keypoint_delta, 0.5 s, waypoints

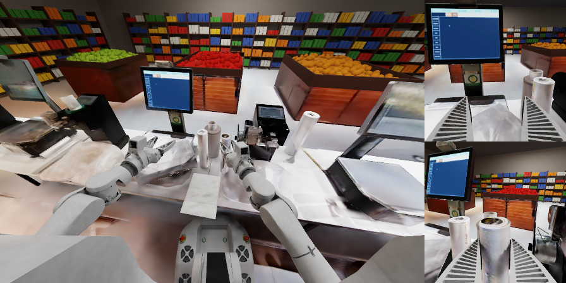R 82 469 515, -24 21 95, 97 -1 25, 51. L -245 446 513, 23 24 94, 97 0 -24, 95. Base. Camera 775, 0 66 75, 100 -1 0

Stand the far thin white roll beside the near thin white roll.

R477528558524500504446501488 L500501500504499500495500501 B500500500
